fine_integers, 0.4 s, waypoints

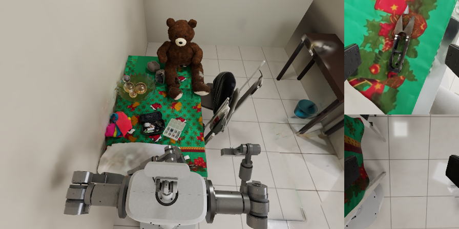R 399 -439 94, 27 -3 -96, 0 -100 3, 94. L 316 -121 70, 4 -42 -91, -91 -39 14, 93. Camera -150 -16 1395, 57 2 -82, 5 -100 2
39922,-43934,9411,30801,109,4222,9398,31641,-12054,7040,23377,-14982,3719,9335

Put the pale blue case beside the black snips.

39944,-43914,9429,30803,146,4213,9398,31641,-12054,9240,24672,-12272,3159,9396
